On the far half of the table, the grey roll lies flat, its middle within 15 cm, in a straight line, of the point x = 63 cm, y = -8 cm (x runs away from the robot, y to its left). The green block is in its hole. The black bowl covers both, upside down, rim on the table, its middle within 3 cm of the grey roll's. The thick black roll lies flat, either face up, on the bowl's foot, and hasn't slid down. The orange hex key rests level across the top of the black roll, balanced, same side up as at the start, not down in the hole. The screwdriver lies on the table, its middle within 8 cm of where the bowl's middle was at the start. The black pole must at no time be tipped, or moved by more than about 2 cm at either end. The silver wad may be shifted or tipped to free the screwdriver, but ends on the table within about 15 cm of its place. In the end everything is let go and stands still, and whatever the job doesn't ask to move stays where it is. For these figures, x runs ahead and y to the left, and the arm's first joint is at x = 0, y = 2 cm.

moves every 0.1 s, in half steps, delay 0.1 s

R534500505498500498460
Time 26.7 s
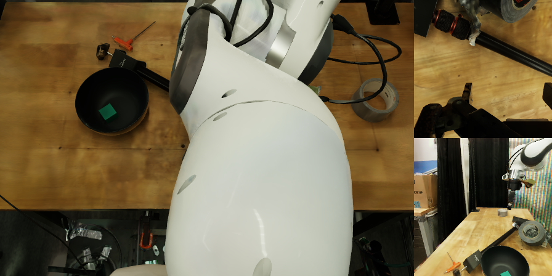C566 R518662353482598512402481509080e500559236

R565500510497498495460
R613500516495496493460
R648500524492494488461
R668500526490494488471
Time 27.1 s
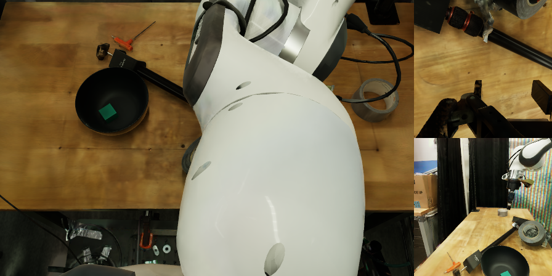C566 R526662354483598513402482510054e500559238

R672500527486492487479
R672502529486492487489
R670504529485490486500
R668518528485490486500
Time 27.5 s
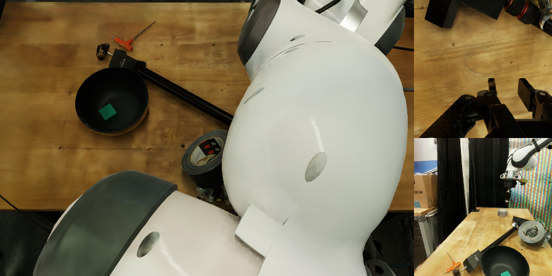C566 R550662358489599511401488509029e503558250

R666530528485490486500
R658556528484490488500
R647576528484492488500
R623578529488492491500
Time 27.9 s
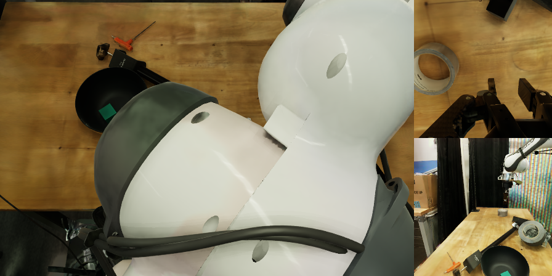C566 R574667360496600505400496506029e508561266

R602574530491494492500
R569548529497494495500
R542524525
R522502519
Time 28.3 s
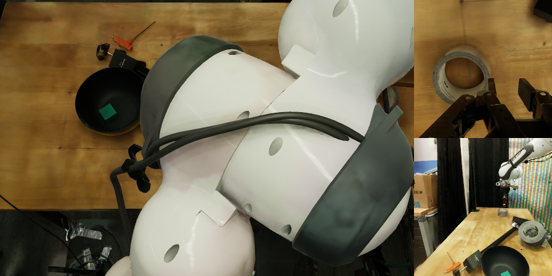C566 R587678362500600499400500504029e512566280

R513492517
R508490512
R506492510
R505494505
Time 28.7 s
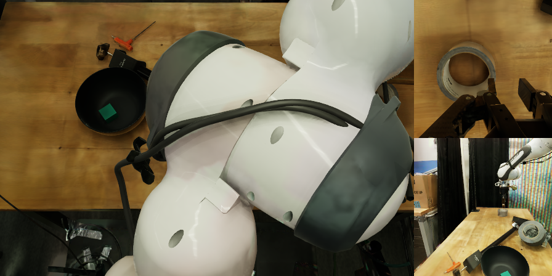C566 R588678363500600499400500503029e513567282

R505498503
hold
hold
hold
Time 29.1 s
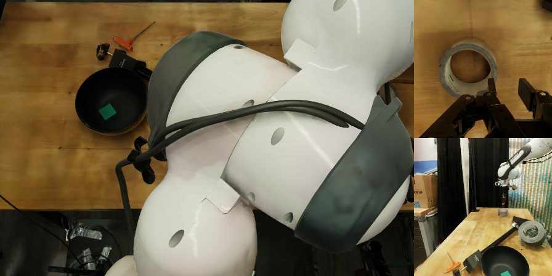C566 R589677364500600500400500503029e513567282

hold
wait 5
R505524505
R510548512
R514572513
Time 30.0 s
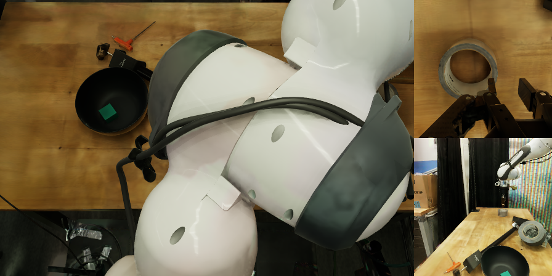C566 R589679364499600500400499503029e514568284

R516588512
R512584509
R507572508
R503554507
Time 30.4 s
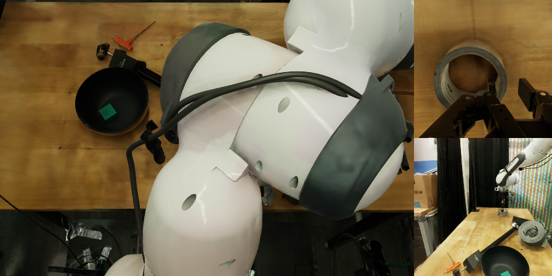C566 R591692365499600499400500503029e515572290

R501540506
R499522504
R499508504
R497500503502500500470
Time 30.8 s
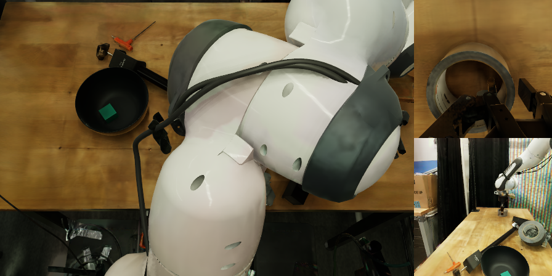C566 R591697365500600499400500503029e516574293

R497498503502500500470
R497498503502500500473
R497498503502500500482
R498500502502500500488
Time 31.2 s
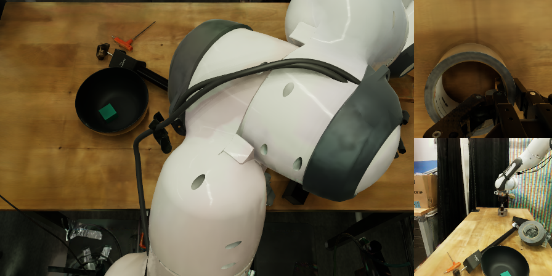C566 R591697366500600499400500503011e517574293

R498500500502500500488
R498500500500500500488
hold
hold
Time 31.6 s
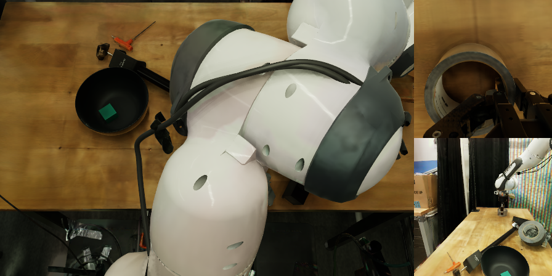C566 R591697366499600500400499503011e517574293

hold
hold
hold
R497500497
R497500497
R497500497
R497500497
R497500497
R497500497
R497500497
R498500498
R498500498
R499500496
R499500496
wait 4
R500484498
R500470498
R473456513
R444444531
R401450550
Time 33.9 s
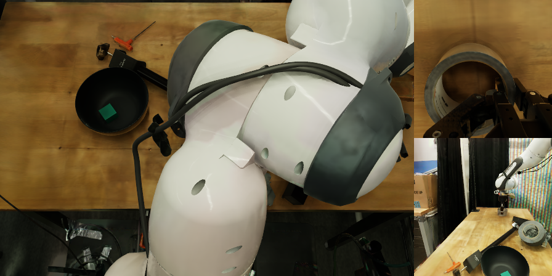C566 R590695367500600500400500503011e516573292

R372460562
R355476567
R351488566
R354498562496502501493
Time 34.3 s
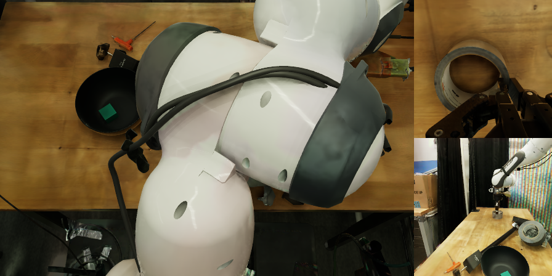C566 R572690377501600501400500502003e510570290

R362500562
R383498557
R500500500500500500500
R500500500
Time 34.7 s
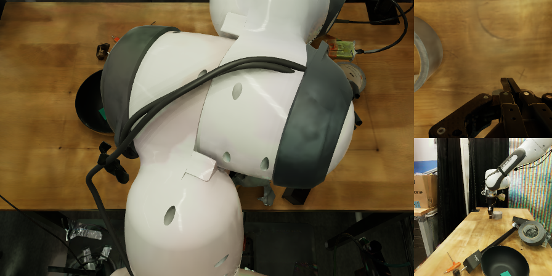C566 R549691387500600500400500501000e504570291

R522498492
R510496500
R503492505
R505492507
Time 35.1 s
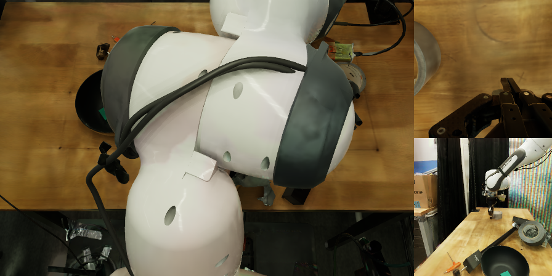C566 R550692385499600499400499503000e504570290

R505492507
R520464502502498498530
R536436495502498498530
R582424481500498500527
R622422465500500502518
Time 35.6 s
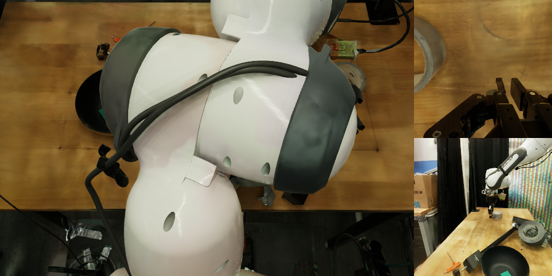C566 R553688386501600501400501502015e505569289

R636446458498500502510
R632470459
R581488475495498503500
R539498492493498503500
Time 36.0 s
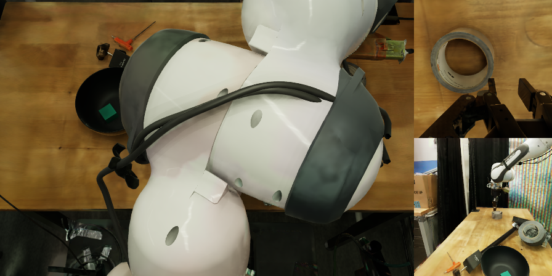C566 R572679379502600503400502503029e508568285

R509502506493498503500
R501504513493498503500
R502504511493498503500
R504504509493498503500
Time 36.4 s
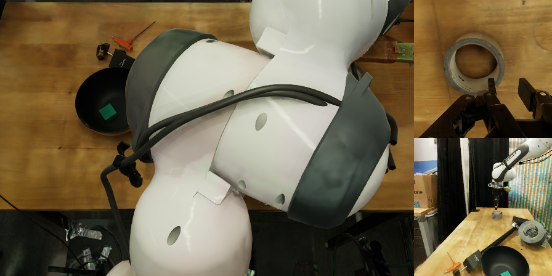C566 R574679378501600502400501503029e509568286

R506504510
R508502510
R507502506
R503500503
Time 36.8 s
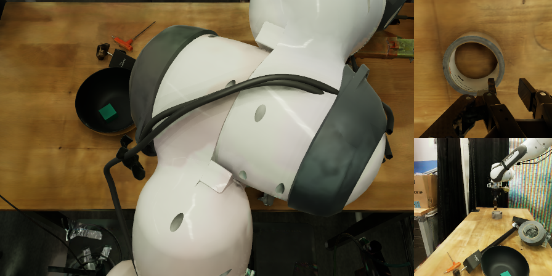C566 R574680379501600500400501502029e510569288

hold
hold
R497498497
R496498499
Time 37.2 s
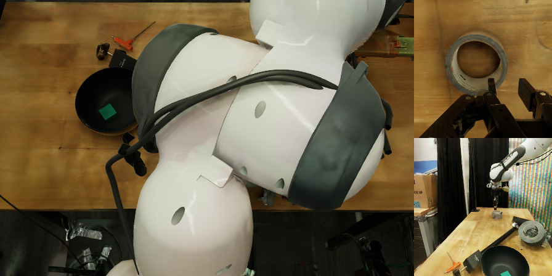C566 R575680379501600499400501502029e510570289

R494498499
R494498499
R496498499
R497498497
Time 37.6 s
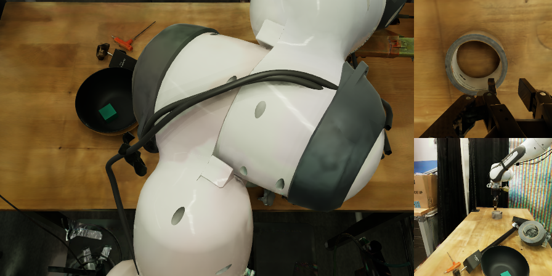C566 R575680379501600500400501502029e510569288

R497498497
R497498497
R497498497
R497498497
R497498497
R497498497
R497500497
R497500497
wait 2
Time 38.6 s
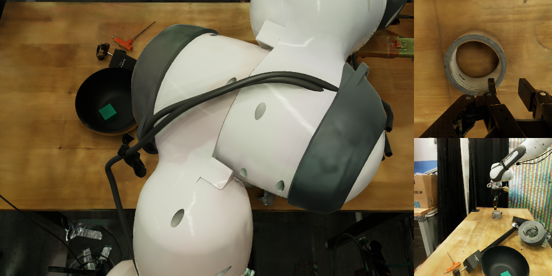C566 R575679379500600500400500502029e510569288

hold
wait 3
R497524493502502500500
R493548486502504502500
R494572489
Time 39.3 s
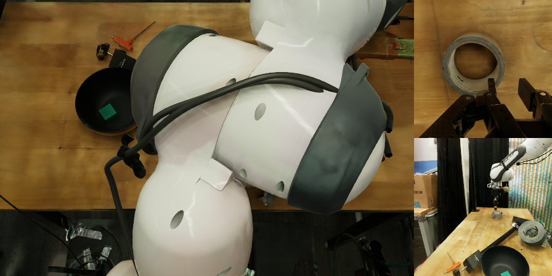C566 R573681378499600499400499503029e510569288

R499586496
R505584505
R510580512
R513566515
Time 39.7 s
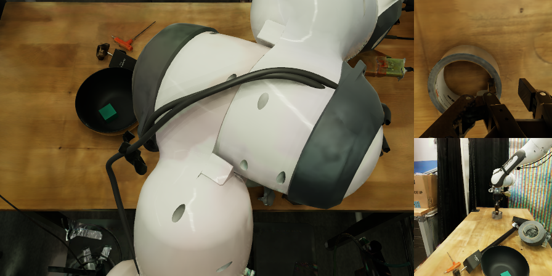C566 R572690376498600500400498504029e510570289

R514566513
R514566511
R512566509
R512566509499500496470
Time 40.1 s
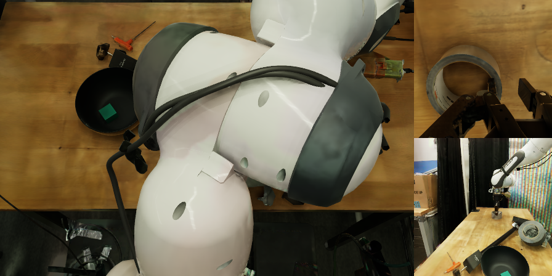C566 R572690376498600501400498504029e510570290

R512566509499500496470
R511568506497500497473
R503568505496498499482
R497568505494498499491
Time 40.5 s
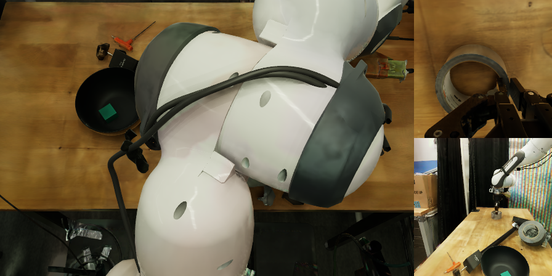C566 R573690377499600503400499504000e510570290

R498568502494498499500e508526539
R500566502494500499500
R500566502494500499500
R500566502494500499500
R500566502494500499500
R500566502494500499500
R500566502494500499500
R500566502494500499500
R500566502494500499500
R500566502494500499500
R500566502494500499500
R500566502494500499500
R500566502494500499500
R500566502494500499500
R500566502494500499500
R500556502494500499500
R500544502494500499500
R500538502492500498500
R500530502490498498500
R502528509488498497540
R505526515486498497540
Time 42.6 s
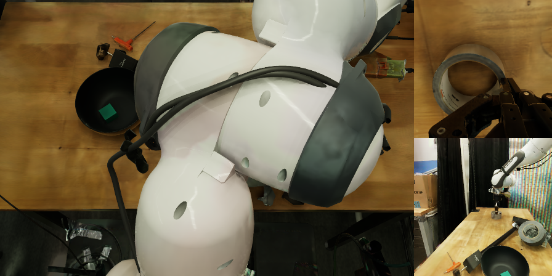C566 R573690377499600503400499504002e510570290

R507528514488498497540
R515528514489500496532
R520528511491502494524
R521526507491502494516
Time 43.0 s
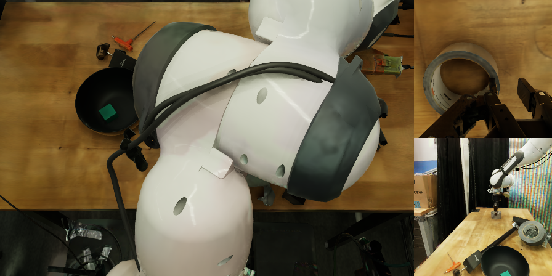C566 R571690378498600501400498502032e510571291

R521524507491502494507
R521518509493502494500
R518510510495502495500
R515504507
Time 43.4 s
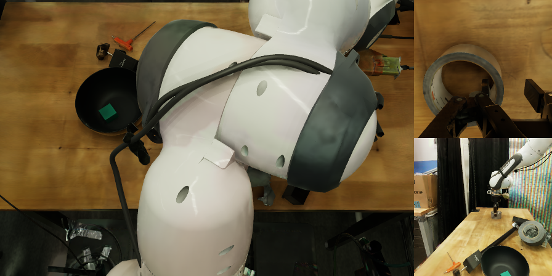C566 R573693378499600498400499502043e510572293

R507498504
R502496498
R498496498
R497496497
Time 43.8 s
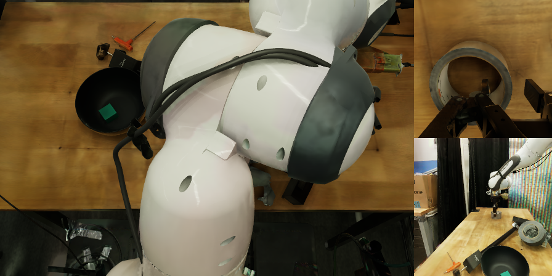C566 R575694379501600497400501503043e511574295

R495498497
R495498497
R495498497
R497498497
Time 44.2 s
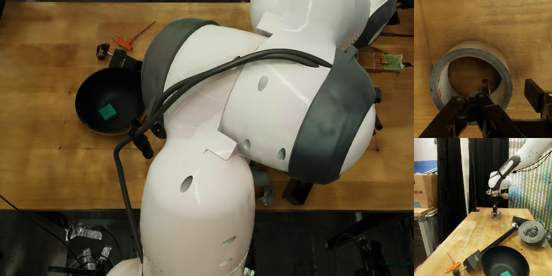C566 R574694379501600497400501503043e511574295

R497498497
R497496497
R497496497
R497496497
R497498495
R497498495
R497500495
R497500495
hold
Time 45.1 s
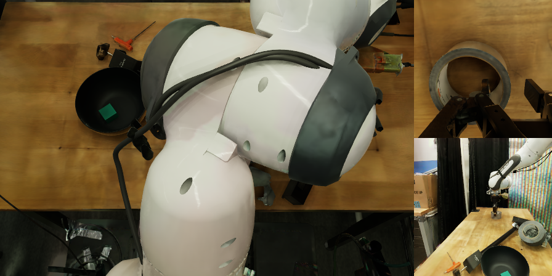C566 R574693379500600497400500503043e511573294

hold
hold
hold
hold
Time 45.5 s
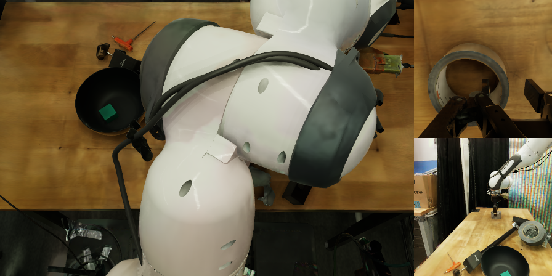C566 R574693378500600497400500503043e511573294

hold
R503510505
R503520505504500501500
R505528505
R509536508506500499500
R510530512506500499500
R509526514506500499500
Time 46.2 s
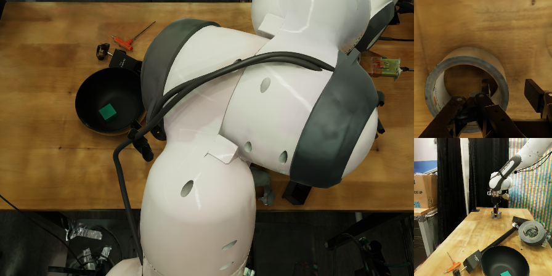C566 R573695377500600497400500503043e511573294

R509520516506500499460
R509516516506500499460
R509516516506500499460
R509516516506500501468
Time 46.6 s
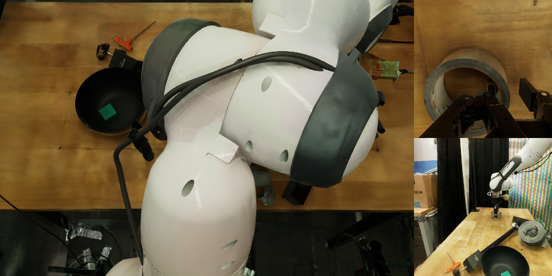C566 R573696377500600498400500503027e511573294

R505514513504500501477
R506512510502498500486
R507512508500498500488
R505512507500498500488
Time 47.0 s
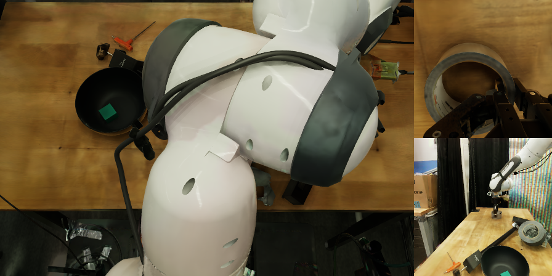C566 R574697378500600500400500503011e511574294

R505512507500500500488
R505512507
R505512507
R505512507
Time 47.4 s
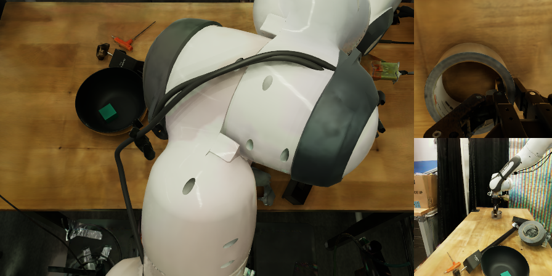C566 R574697379499600500400499503011e511573294

R505512507
R505512507
R505512507
R505512507
R505512505
R505512507
R505512505
R505512505
R505512505
R502498502
R500484500
R480466508
R460446516
R410446536
R369448549
R348462551
R348474543494502499490
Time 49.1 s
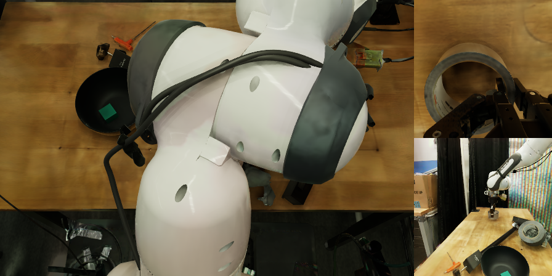C566 R562693386499600503400499502011e508572294

R374490526493502496490
R403500514493502496490
R443508500495504497490
R472512496497504495490
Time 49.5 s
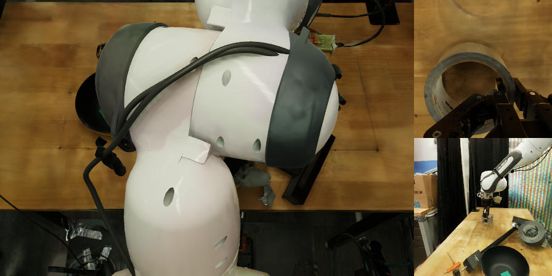C566 R539694394498600501400498501011e502572295

R495512493497504495490
R505512495497504495490
R505506497497504495490
R505498497499504496490
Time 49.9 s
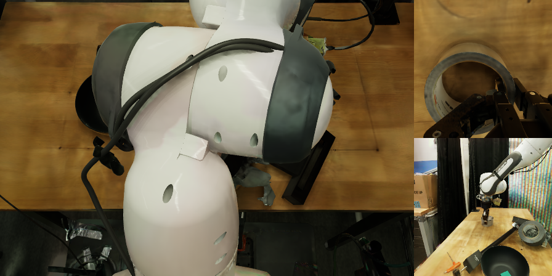C566 R538697393498600500400498502011e501573296

R504498499499504496516
R505498497499504496516
R505496497499504496516
R503496497499504496509
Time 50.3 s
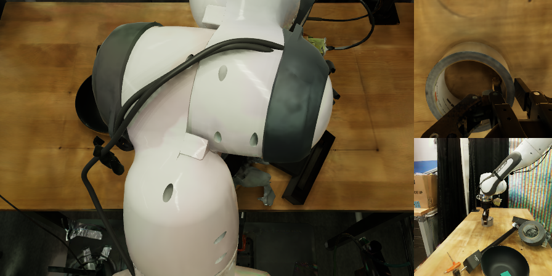C566 R539697393498600501400498502027e501573296

R503478497
R503458497
R486422491498506498521
R470386485498510500521
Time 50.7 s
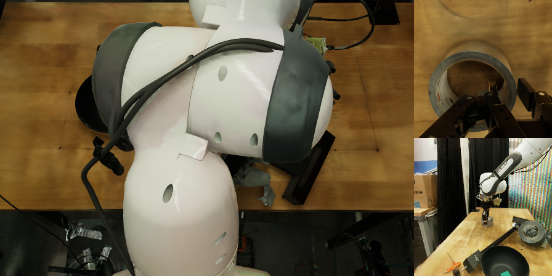C566 R539696394500600501400500504028e501572295

R424380463498522502518
R384386442496532501510
R351418423496538501500
R332450406495540503500
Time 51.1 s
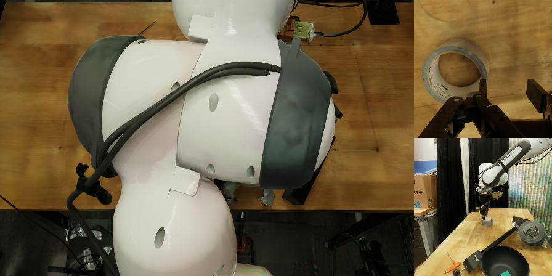C566 R529681393501600502401501516048e499567286

R329472400495540503500
R332480398496540501500
R339482404498542502500
R342482409500542500500
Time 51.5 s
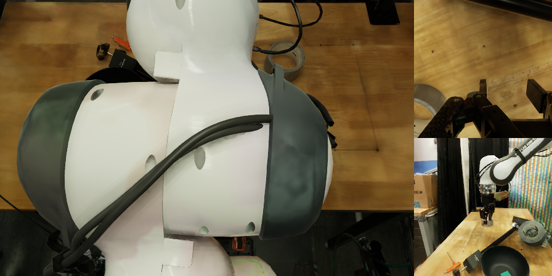C566 R499677381500600499408501539048e495561272

R343482413502542500500
R344482415502542500500
R346482418502542498500
R348482418502542498500
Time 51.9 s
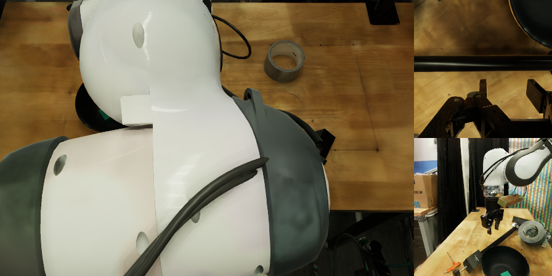C566 R476677371500600499417500556048e493559264

R349484420502542498500
R351484423502542498500
R373486434502536498500
R395488445502530498500
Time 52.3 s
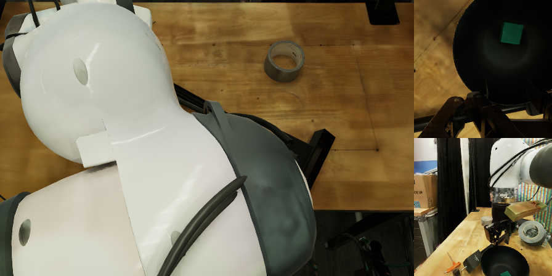C566 R448675359500600500432500574048e491558259

R442490465500520500500
R479492481500512500500
R502492492500506500500
R509492496
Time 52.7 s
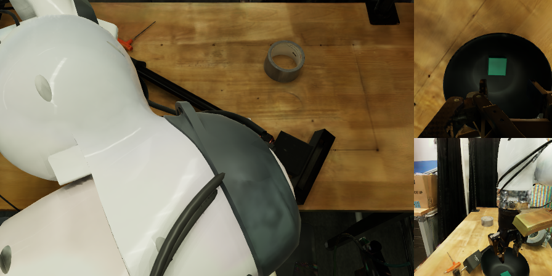C566 R440675355500600500438500578048e489558258

R509492496
R509492496
R507492495
R505492495
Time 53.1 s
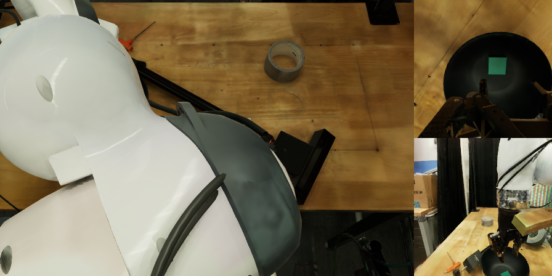C566 R440675355500600500439500579048e489558258

R505494495
R503496495
R503500495
R501500496
